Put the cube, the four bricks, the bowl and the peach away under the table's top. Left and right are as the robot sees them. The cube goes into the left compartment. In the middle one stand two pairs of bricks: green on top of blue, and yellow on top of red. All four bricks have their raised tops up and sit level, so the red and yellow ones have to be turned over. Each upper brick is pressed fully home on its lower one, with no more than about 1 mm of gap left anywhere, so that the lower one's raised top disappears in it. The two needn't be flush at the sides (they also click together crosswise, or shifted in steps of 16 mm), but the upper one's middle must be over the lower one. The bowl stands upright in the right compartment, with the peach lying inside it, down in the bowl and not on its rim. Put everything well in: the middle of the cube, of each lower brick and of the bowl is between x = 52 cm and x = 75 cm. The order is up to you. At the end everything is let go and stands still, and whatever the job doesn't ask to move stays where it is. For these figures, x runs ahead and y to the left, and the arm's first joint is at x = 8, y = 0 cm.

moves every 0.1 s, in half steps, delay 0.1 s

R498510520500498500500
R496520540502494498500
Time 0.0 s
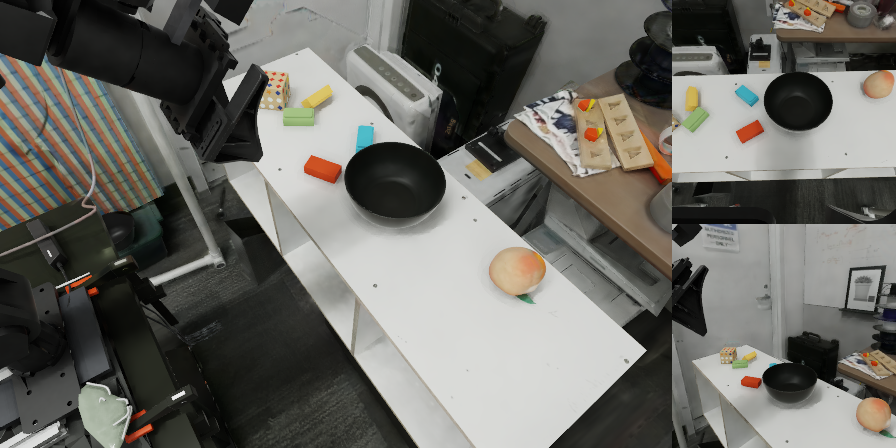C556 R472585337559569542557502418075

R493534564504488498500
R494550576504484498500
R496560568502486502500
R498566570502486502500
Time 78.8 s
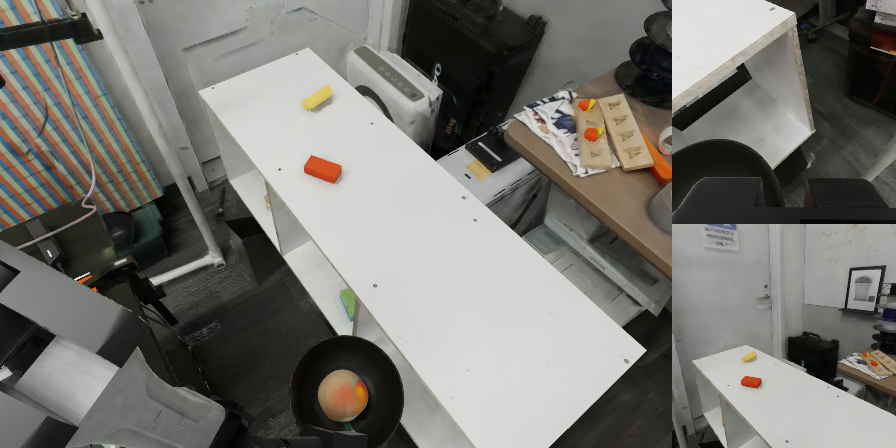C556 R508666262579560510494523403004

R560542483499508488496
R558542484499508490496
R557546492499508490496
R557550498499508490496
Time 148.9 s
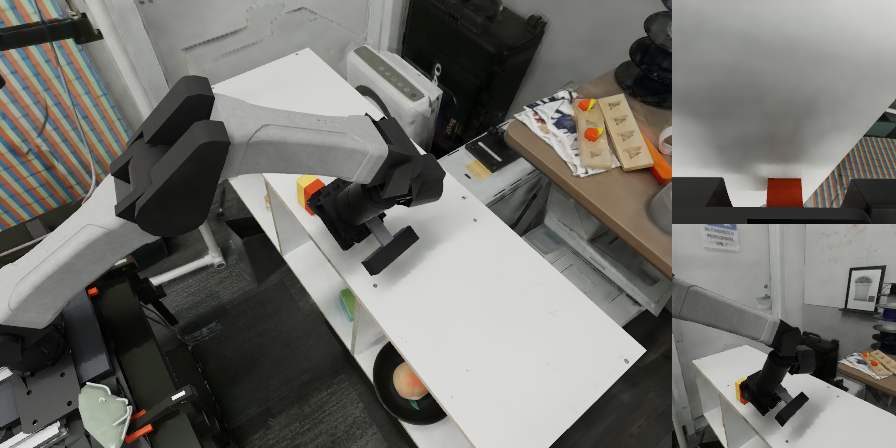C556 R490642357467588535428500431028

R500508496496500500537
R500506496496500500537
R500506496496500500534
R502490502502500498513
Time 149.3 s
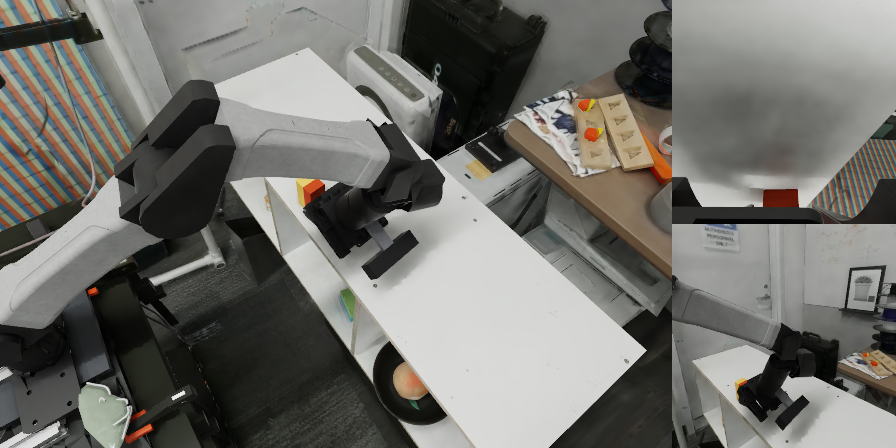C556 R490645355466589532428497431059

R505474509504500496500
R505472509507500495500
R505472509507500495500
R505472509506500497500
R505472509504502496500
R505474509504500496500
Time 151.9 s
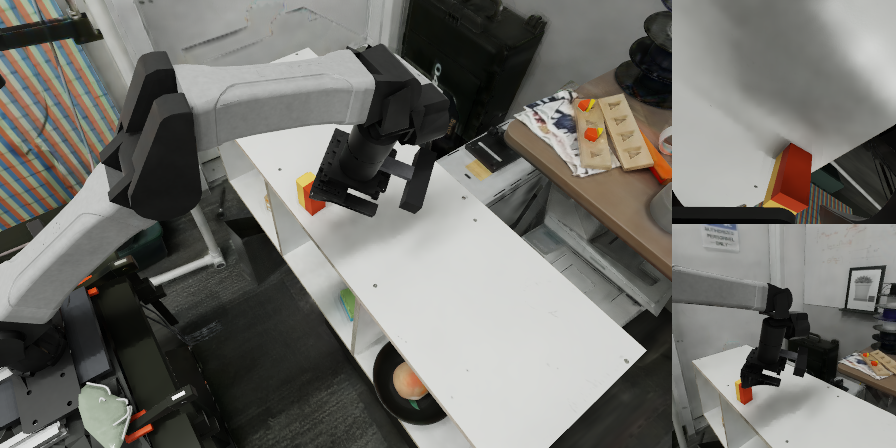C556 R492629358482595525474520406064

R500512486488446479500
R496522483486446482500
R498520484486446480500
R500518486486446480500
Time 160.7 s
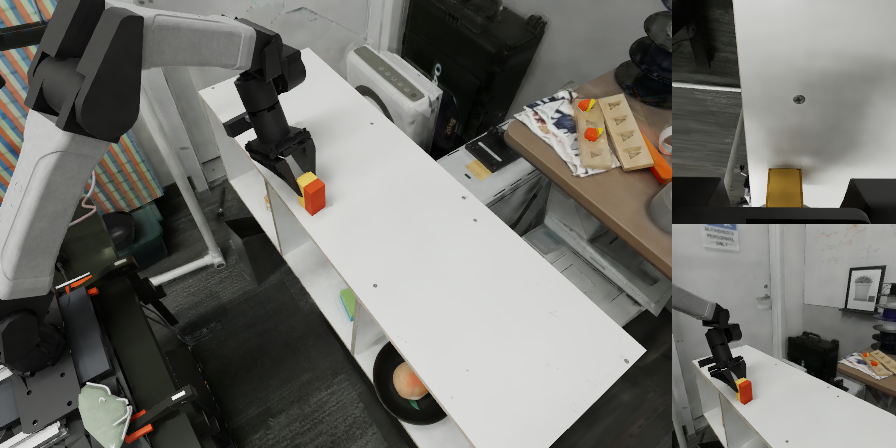C556 R486640361529590466574502567029

R500498502502500500473
R500498502502500500473
R498474502
R498450502
R477434506506502499490
R456420511512506497490
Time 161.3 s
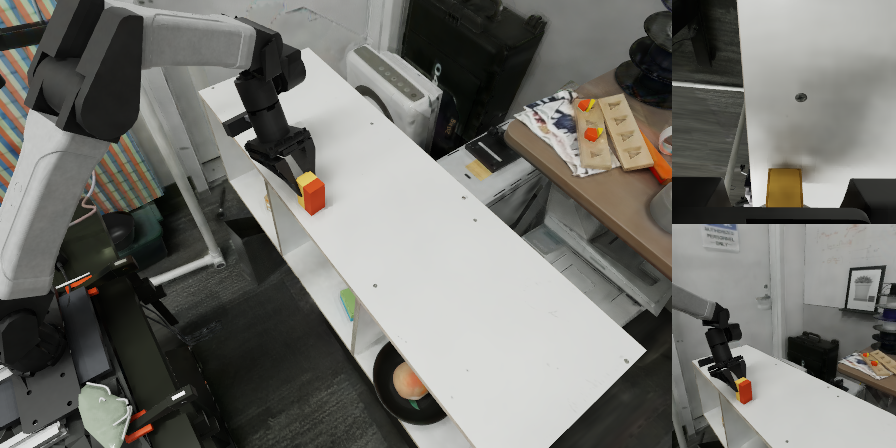C556 R486639361528590466574502567029

R430434512525514497490
R406452512534522498490
R424474510530520499490
R447502488536524498490
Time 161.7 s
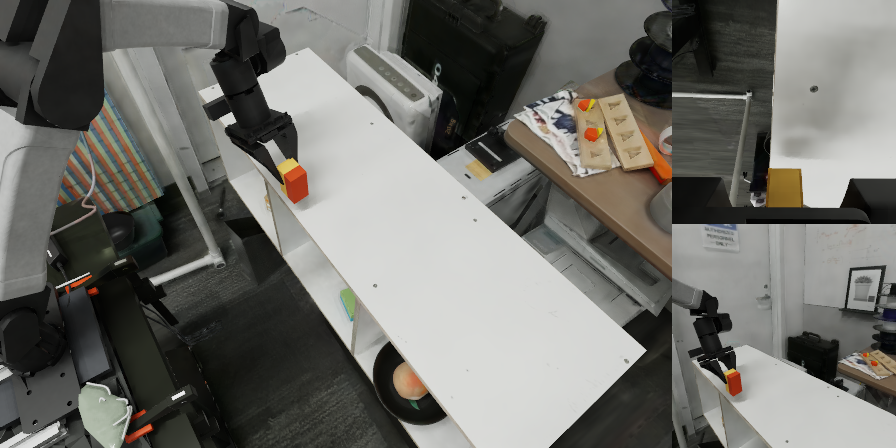C556 R475631361528592472577496564029

R468522466543530497490
R478518461537526496490
R496512463541526494490
R511512473547526489490
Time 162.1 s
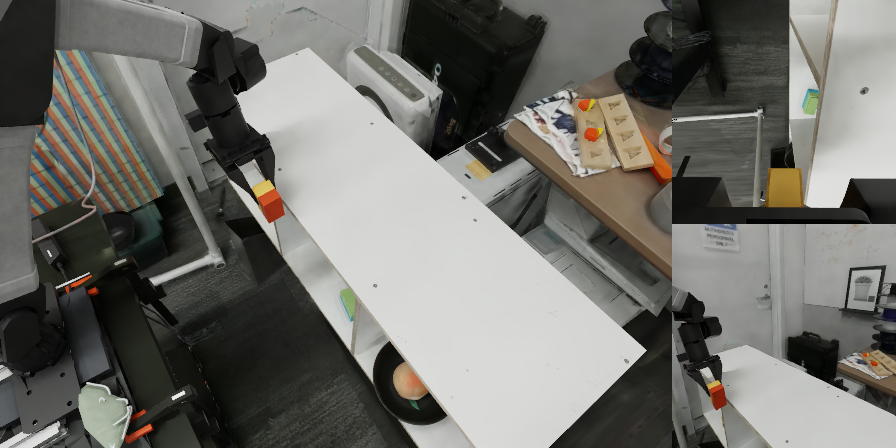C556 R469636352524595480583490554029

R510514467545524491490
R517518460545524491490
R522520462545524491490
R522518466543522491490
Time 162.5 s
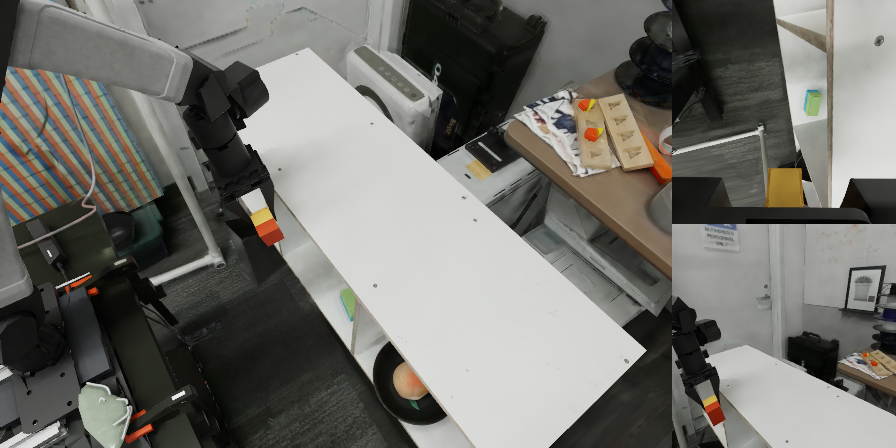C556 R469641340524597493589481541029

R524524468543520491490
R523530472546520489490
R521530476544516489490
R522538482544516489490
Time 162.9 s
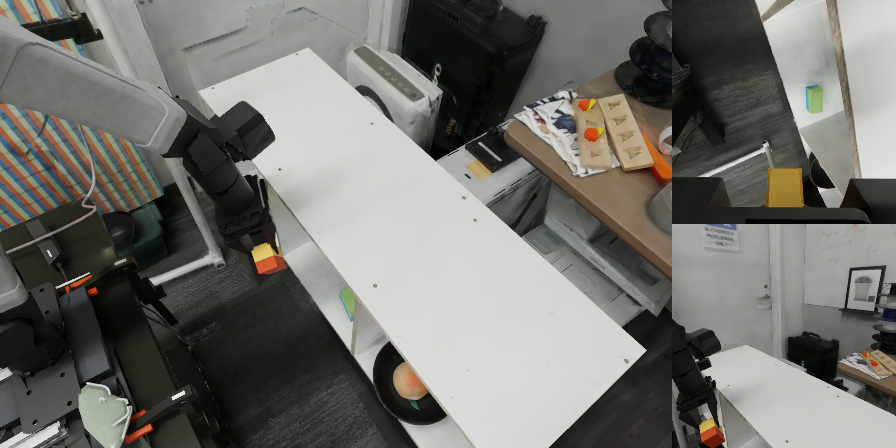C556 R470648330525597503593475527029

R525544491544516487490
R526542499542514487490
R524550505544516487490
R521562512544516489490
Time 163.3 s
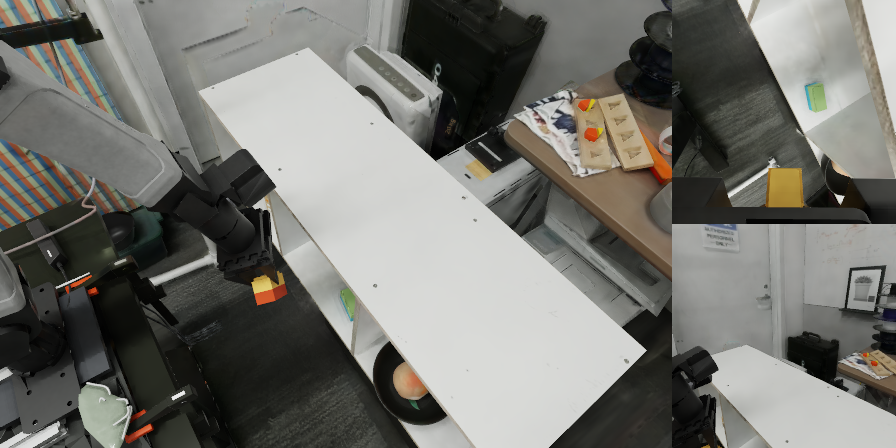C556 R471656323528595515595470513029

R512568515539516492490
R508572521541518493490
R511568529543520491490
R516558534544520489490
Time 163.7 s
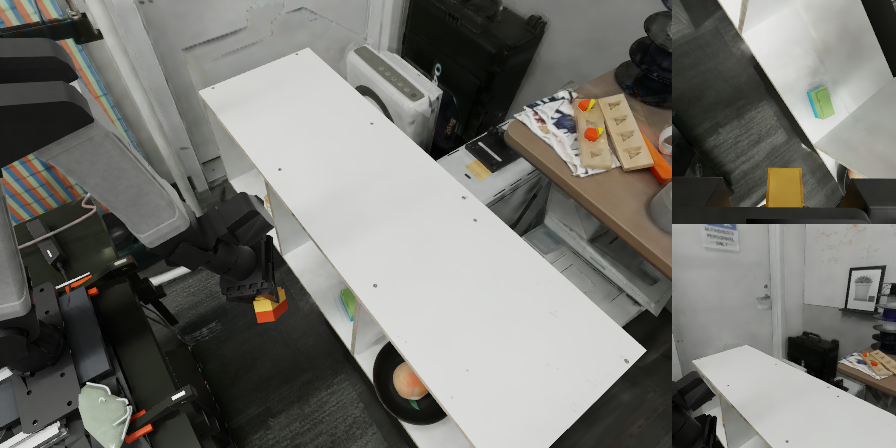C556 R469670321530592526595469500029

R518558538544522489490
R519558546546524487490
R519552546544522489490
R519552550544522489490
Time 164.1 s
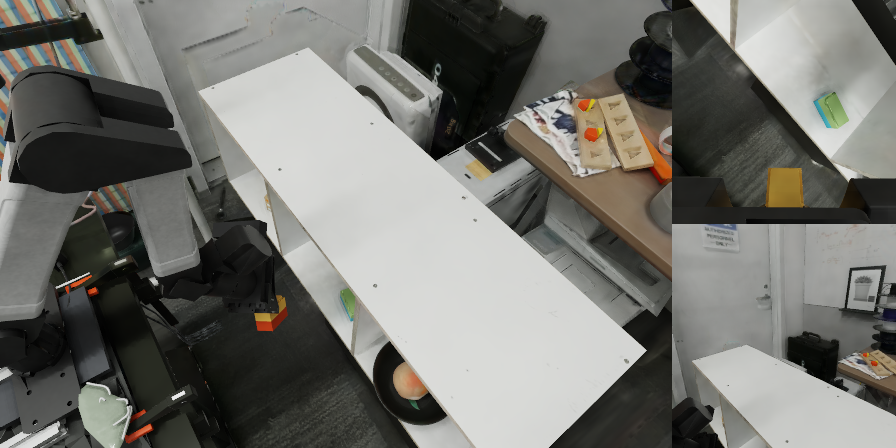C556 R467685323534587537594470484029

R524550555546524489490
R528544557544522489490
R533542566544524489490
R538540575546524489490
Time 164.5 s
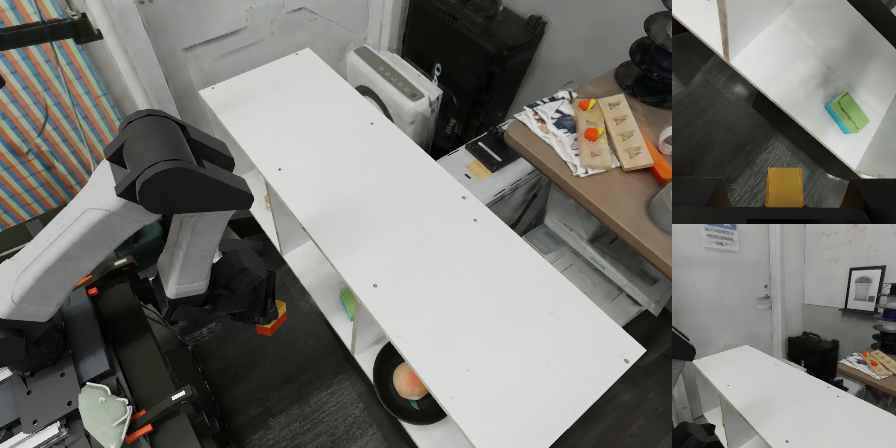C556 R466696326538581544592472471029

R536536574543522491490
R536532578543522493490
R537526583543524495490
R536522578540522498490
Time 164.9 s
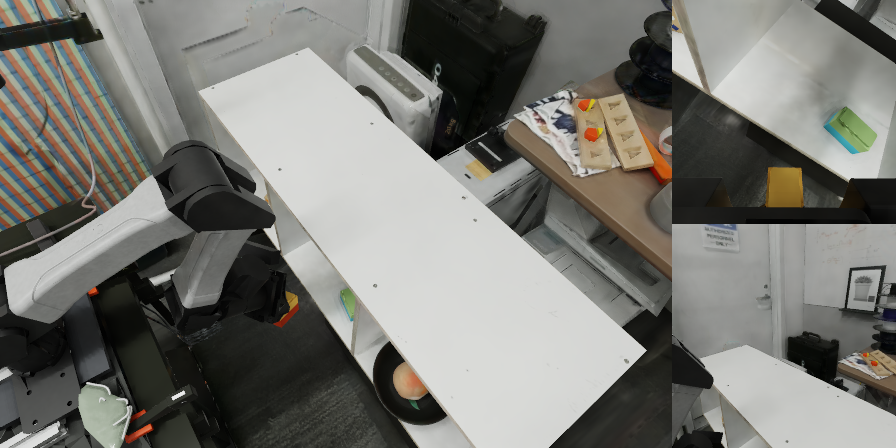C556 R471705335547571553587475457029

R541512581538524500490
R543504579538526502490
R542500575534526502490
R540504575534526504490
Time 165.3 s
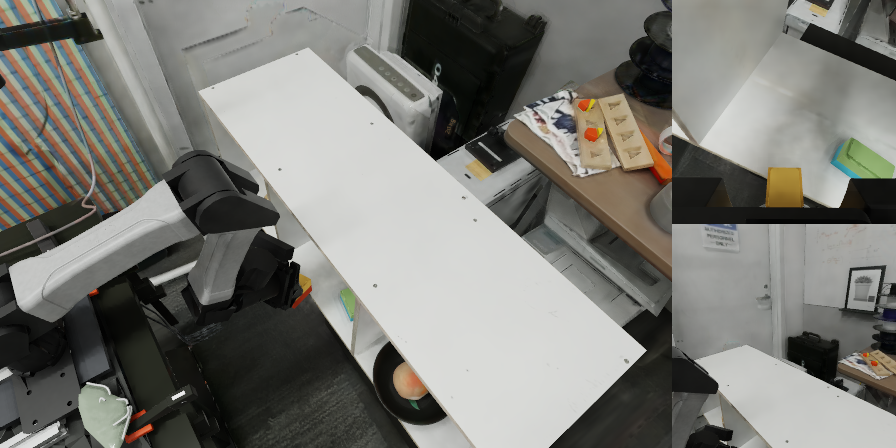C556 R477708348553560560582482446029

R537508568534528506490
R533512562531526508490
R530514554527524507490
R525516545521520506490
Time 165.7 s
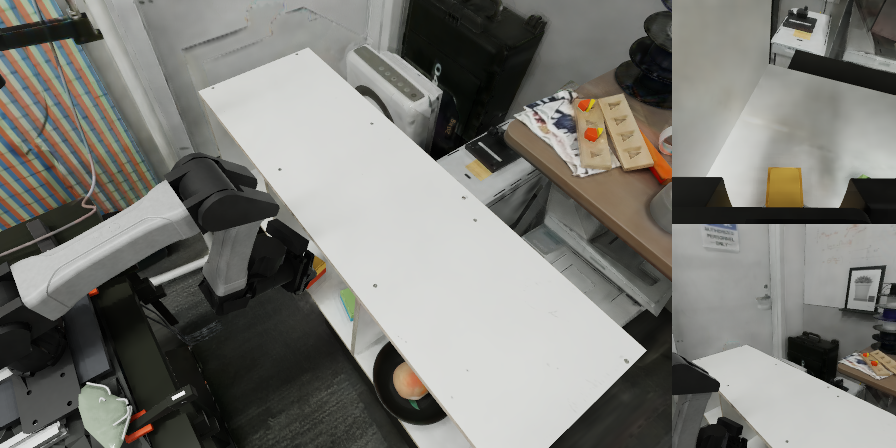C556 R484710359559550563576491436028

R520518536517516506490
R509518525513512508490
R502524514507510509490
R499528508505508509490
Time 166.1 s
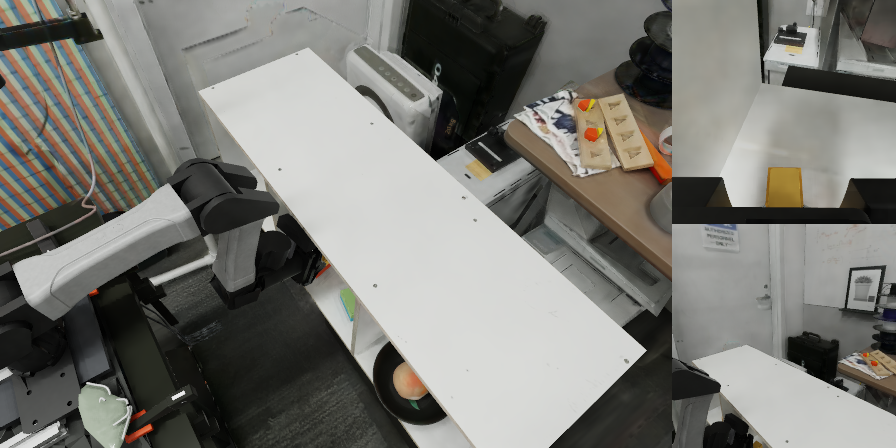C556 R489710365564544563572496430028

R497532508501506508490
R494530503501504508490
R492530503499504508490
R494530503499502508490
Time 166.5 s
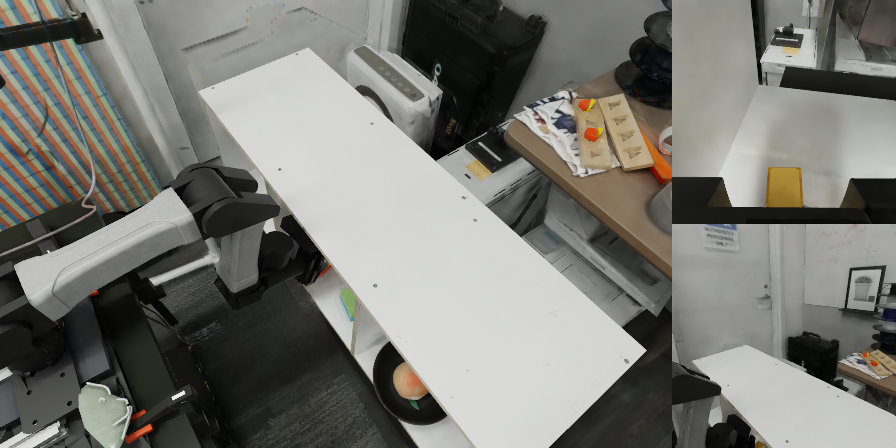C556 R490713366565543563570498429028

R493532505499502508490
R494528503499502508490
R490524501499502508490
R488520499499502508490
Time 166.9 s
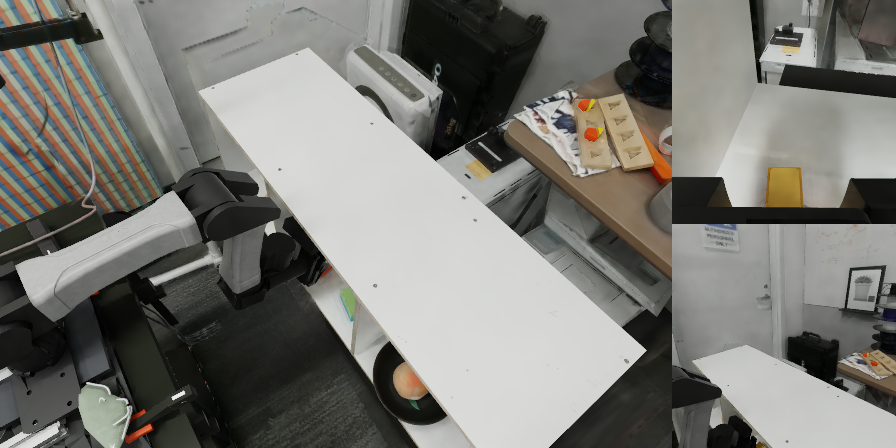C556 R491715367565543563570498429028

R488518499499502508490
R488516501499502508490
R490516501499502508490
R490514499499502506490
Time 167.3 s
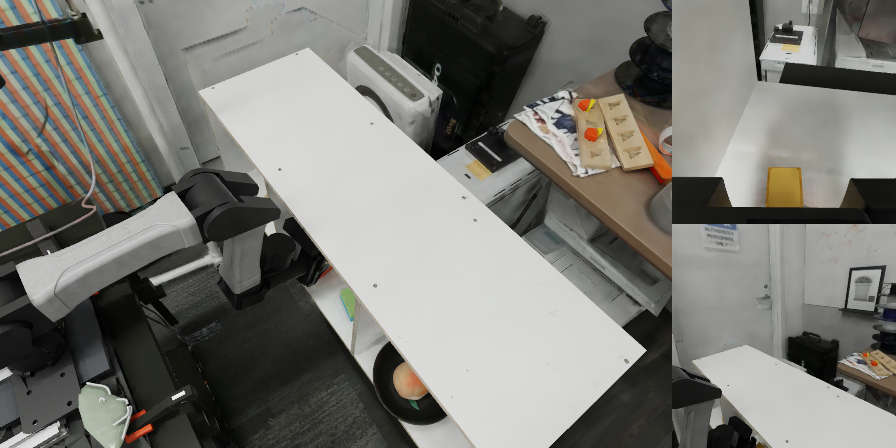C556 R491716367565544563570499428028

R492510499
R496506498
hold
hold
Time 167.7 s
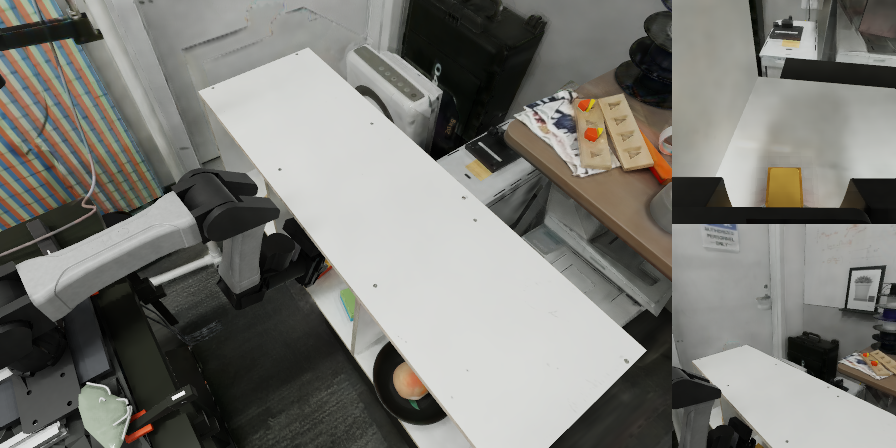C556 R490717367564545562569500428028

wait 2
R498502498498500500540
R498502498498500500540
R498502498498500500540
R500500500500498500523
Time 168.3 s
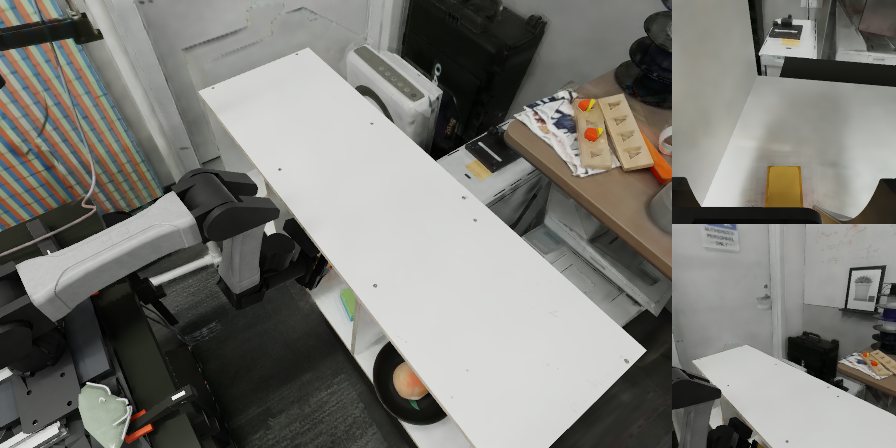C556 R490717367564545562569500428062

hold
R502496502
R502496502
R502496500
R502496500
R502496500
R491484489498500500500
R480472478498500502500
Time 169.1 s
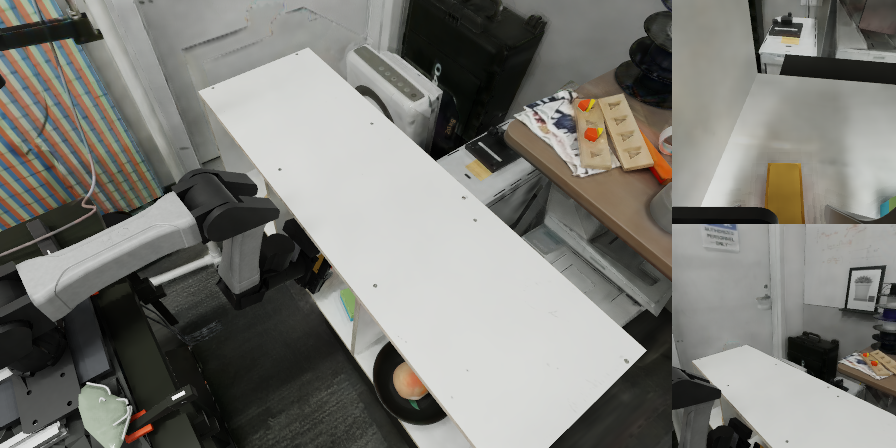C556 R489718367564546561569500428073

R471456469498500504500
R484432480
R499416492500500498500
R506418499498500500500
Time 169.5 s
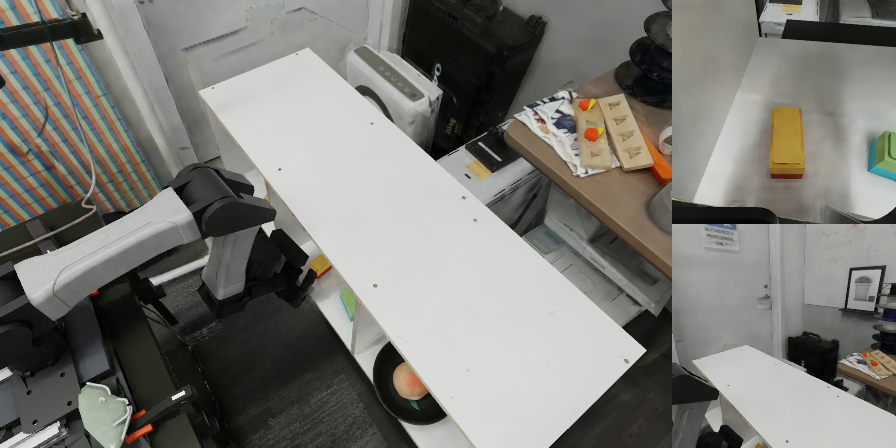C556 R478718357559557557569501428073

R514434504498500500500
R506458501496500502500
R493480491491500507500
R482490482489500509500
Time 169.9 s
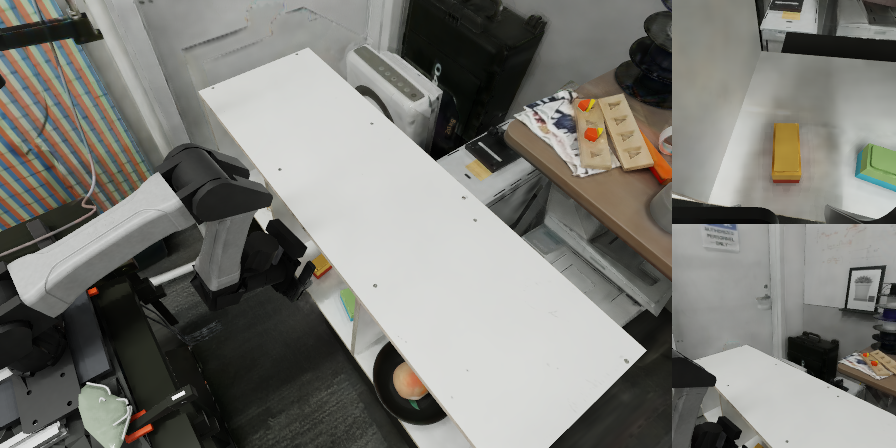C556 R477710356558558556569501428073

R487488487491498507500
R498480498496498504500
R508476503
R510474503503500494500
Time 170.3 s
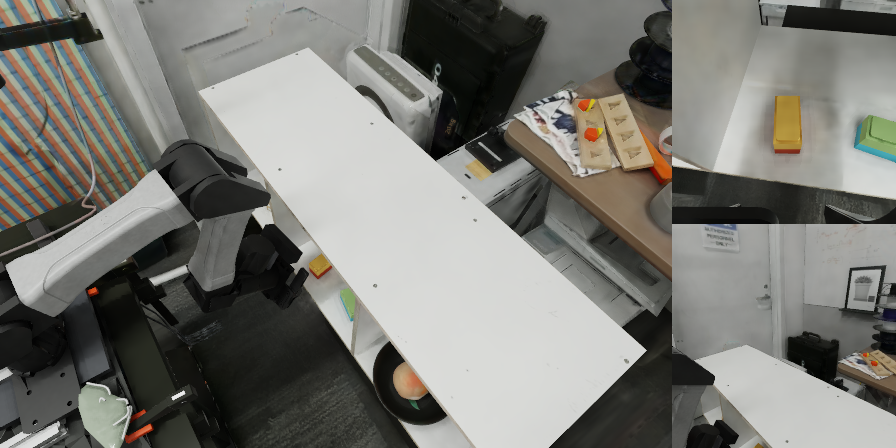C556 R472712352554565553569501428073

R510474501503500494500
R508474499505500492500
R516472504505500491500
R523470509507500489500
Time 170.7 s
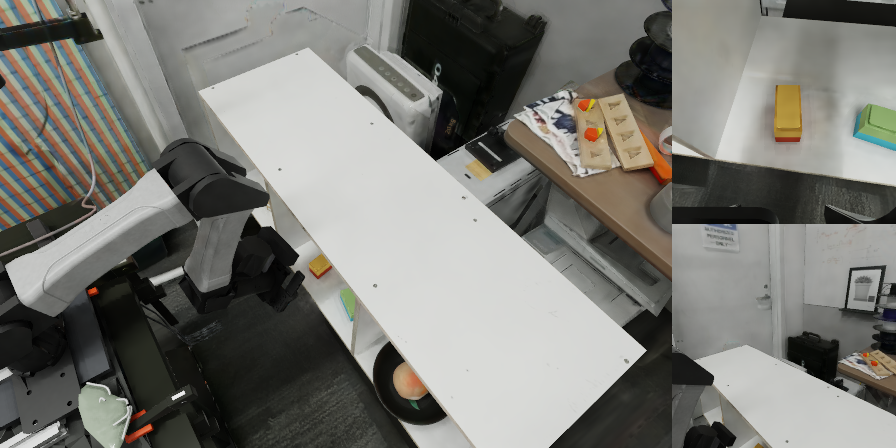C556 R470712349553567552569501428073

R525470513507500489500
R525472513507500491500
R523474515507500491500
R523474513507500491500
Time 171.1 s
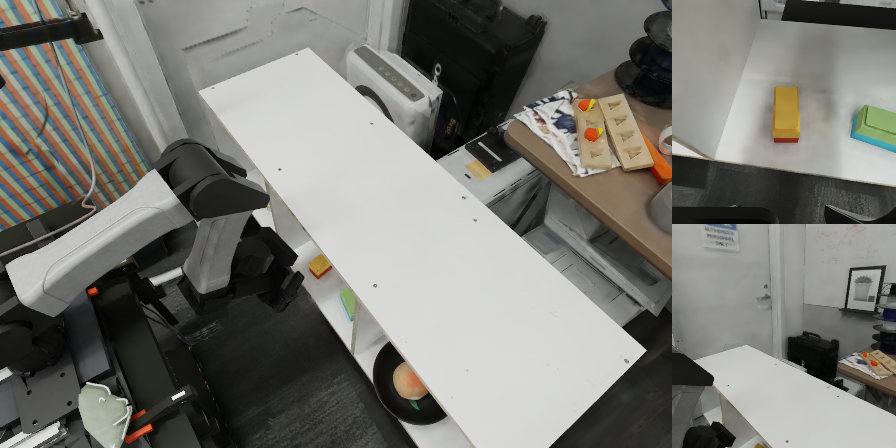C556 R471711349554566552569501428073

R521476514505500492500
R517480512505500494500
R513484511
R505492507
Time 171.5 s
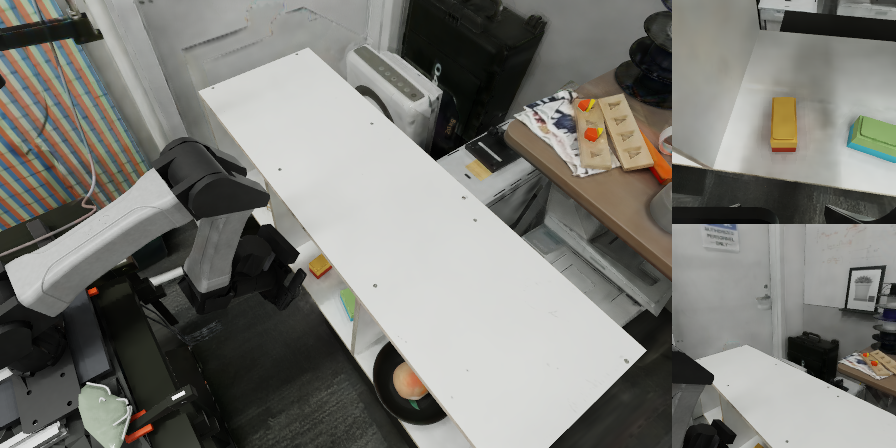C556 R473708351556563553569500428073

hold
R496504498
R496504498
R496504498
R496504498
R496504498
R496504498
R496504498
R496504498
R496504498
R498504498
R498504498
R496504498
R498504498
R498504498
R498504498
hold
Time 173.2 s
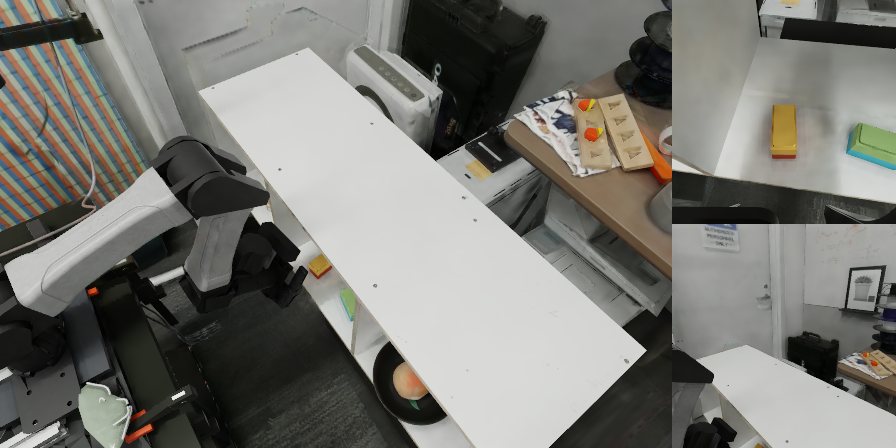C556 R473708351556563554569500428073

hold
hold
hold
hold
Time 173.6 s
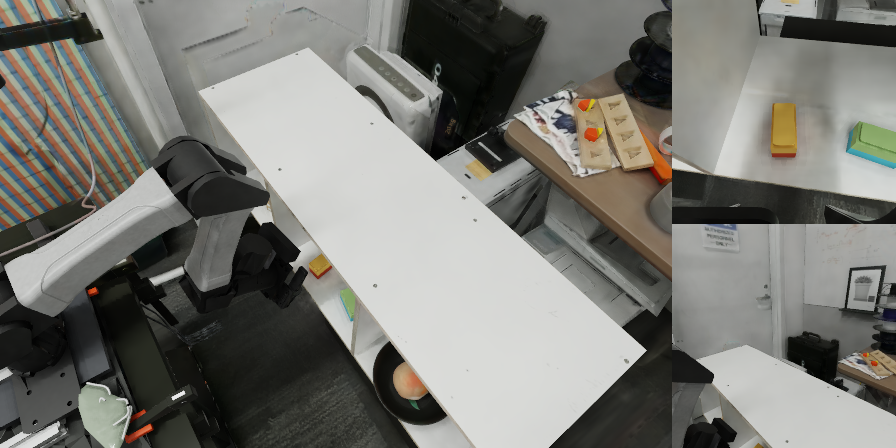C556 R473708351556563554569500428073

done
